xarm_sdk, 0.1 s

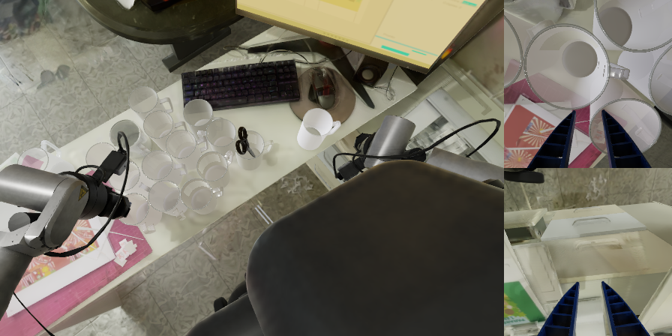R 202 -409 -16, 9 -26 -96, 99 9 7, 30. L 392 265 116, 6 -7 -100, -76 -65 0, 34. Camera 132 32 889, 22 -12 -97, -49 -87 0
right.set_servo_cartesian([201.8, -409.5, -16.3, 175.6, 15.2, 93.9])
right.set_gripper_position(247)
left.set_servo_cartesian([391.6, 265.4, 116.4, 180.0, -5.5, -49.8])
left.set_gripper_position(281)

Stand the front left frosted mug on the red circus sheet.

right.set_servo_cartesian([201.5, -409.6, -16.3, 175.6, 15.2, 94.0])
right.set_gripper_position(250)
left.set_servo_cartesian([391.8, 265.0, 114.8, 180.0, -5.5, -49.9])
left.set_gripper_position(0)
